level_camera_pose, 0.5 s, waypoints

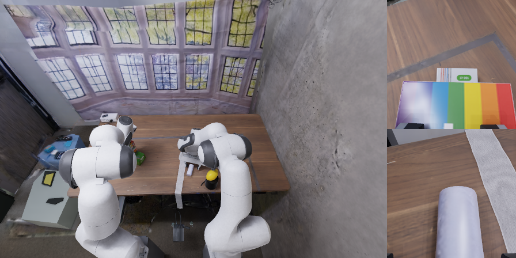R 2 1086 601, -11 85 -51, -97 3 25, 71. L -457 923 685, -35 93 15, 39 -1 92, 37. Camera 1117, 1 75 66, 100 -1 0
R501771400489585449403503525071 L386731421465593515539499592037

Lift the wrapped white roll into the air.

R499773400487585449403501525072 L386731419466593514539500592036
